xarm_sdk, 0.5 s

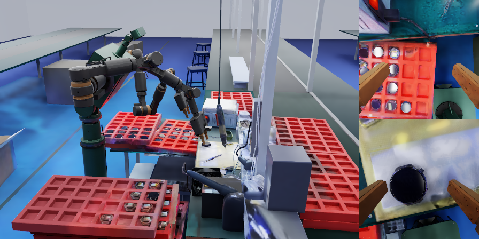R 523 1 43, 36 -8 -93, -22 -98 0, 61. L 406 228 112, 37 -2 -93, -8 -100 -1, 66. Camera 564 -1775 810, -10 93 -34, 99 10 0
right.set_servo_cartesian([523.3, 1.3, 42.8, 179.9, -21.5, -12.4])
right.set_gripper_position(725)
left.set_servo_cartesian([405.9, 227.9, 112.4, -179.2, -21.9, -4.7])
left.set_gripper_position(779)

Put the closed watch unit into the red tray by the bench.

right.set_servo_cartesian([505.1, -121.5, 77.0, 179.9, -21.9, 11.9])
right.set_gripper_position(709)
left.set_servo_cartesian([456.5, 136.0, 101.7, -179.1, -18.4, -5.6])
left.set_gripper_position(756)
